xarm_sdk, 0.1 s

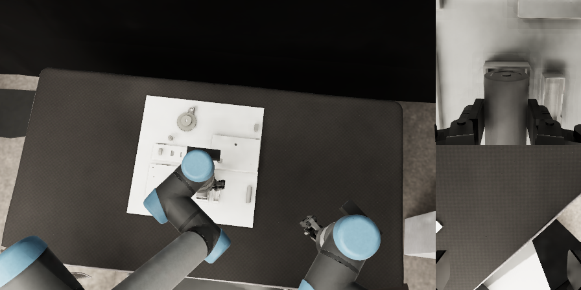R 323 -254 316, -2 -1 -100, -67 -75 2, 85. L 466 55 60, -1 0 -100, 2 -100 0, 31. Camera 246 -26 1381, 26 4 -97, 13 -99 0
right.set_servo_cartesian([322.8, -254.1, 316.5, 178.9, 0.2, -41.8])
right.set_gripper_position(849)
left.set_servo_cartesian([465.8, 55.4, 60.0, 179.9, 0.6, 0.9])
left.set_gripper_position(309)

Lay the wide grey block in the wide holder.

left.set_servo_cartesian([465.8, 55.4, 58.1, 180.0, 0.7, 0.9])
left.set_gripper_position(2)
